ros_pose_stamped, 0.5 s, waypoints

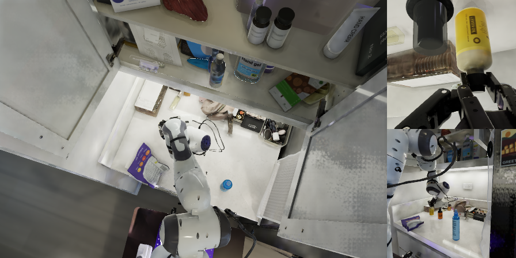R 621 228 122, 34 69 -64, -89 46 3, 27. Camera 224 -11 1433, 29 6 -95, 19 -98 0
pose: {position: {x: 0.6208, y: 0.2276, z: 0.1218}, orientation: {x: -0.466, y: 0.776, z: 0.232, w: 0.355}}
gripper: {position: 0.0271}

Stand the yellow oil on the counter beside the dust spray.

pose: {position: {x: 0.6232, y: 0.2212, z: 0.1047}, orientation: {x: -0.465, y: 0.779, z: 0.217, w: 0.360}}
gripper: {position: 0.0000}
